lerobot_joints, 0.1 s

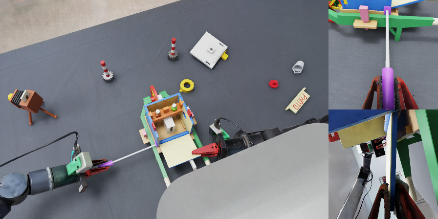R joints -13 125 -58 -42 14 96, 274 -74 102, 27 96 -8, -31 1 -95, 5. L joints -8 121 -77 -48 37 92, 360 191 79, -2 -87 -48, -100 2 1, 13. Camera 169 79 783, 37 -16 -91, -40 -92 0
{"right_j1.pos": -13.2, "right_j2.pos": 124.5, "right_j3.pos": -57.6, "right_j4.pos": -41.9, "right_j5.pos": 14.3, "right_j6.pos": 95.6, "right_grip.pos": 5, "left_j1.pos": -8.3, "left_j2.pos": 121.2, "left_j3.pos": -77.4, "left_j4.pos": -47.8, "left_j5.pos": 37.2, "left_j6.pos": 91.8, "left_grip.pos": 13}

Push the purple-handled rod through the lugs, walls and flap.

{"right_j1.pos": -13.2, "right_j2.pos": 124.5, "right_j3.pos": -57.6, "right_j4.pos": -41.9, "right_j5.pos": 14.3, "right_j6.pos": 95.6, "right_grip.pos": 0, "left_j1.pos": -8.3, "left_j2.pos": 122.0, "left_j3.pos": -76.3, "left_j4.pos": -45.9, "left_j5.pos": 35.7, "left_j6.pos": 90.6, "left_grip.pos": 10}
